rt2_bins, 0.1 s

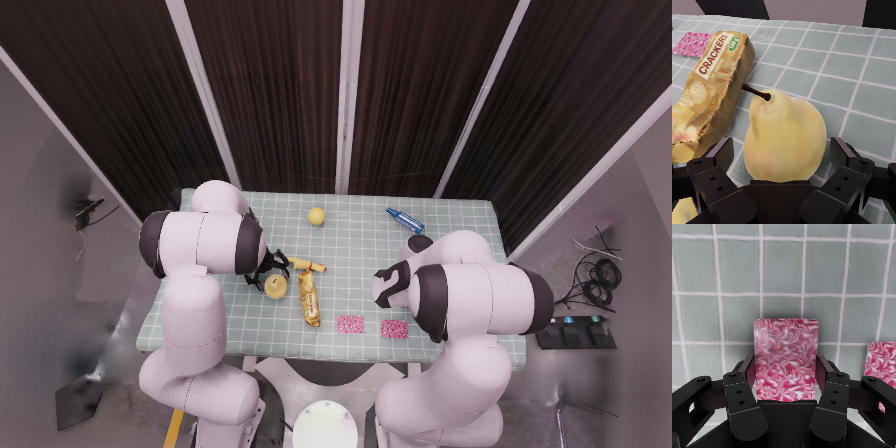R 375 -222 26, -4 -1 -100, -100 -8 4, 53. L 365 193 32, -49 -49 -72, -48 84 -25, 85. Camera -94 -30 1222, 51 3 -86, 10 -99 2

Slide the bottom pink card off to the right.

0 114 111 128 128 128 126 99 128 128 128 128 128 128 0
